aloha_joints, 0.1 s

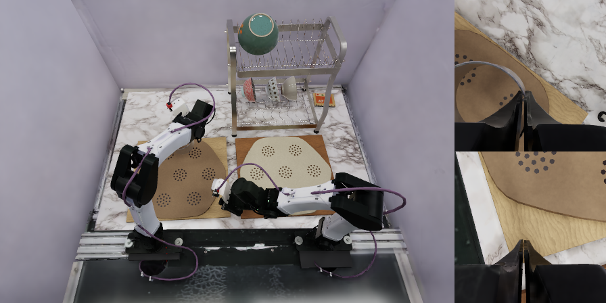R joints 69 89 36 15 -5 -4, 120 53 56, 19 75 -63, 97 -25 0, 0. L joints -26 104 75 -31 -39 -56, 418 195 124, 64 39 -66, 61 -78 12, 6. Camera -165 40 972, 50 0 -87, -1 -100 0
[-0.456, 1.807, 1.316, -0.544, -0.680, -0.983, 0.07, 1.207, 1.557, 0.628, 0.259, -0.082, -0.078, 0.00]

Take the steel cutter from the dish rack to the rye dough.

[-0.374, 1.797, 1.310, -0.583, -0.750, -0.941, 0.00, 1.207, 1.557, 0.628, 0.259, -0.082, -0.078, 0.00]
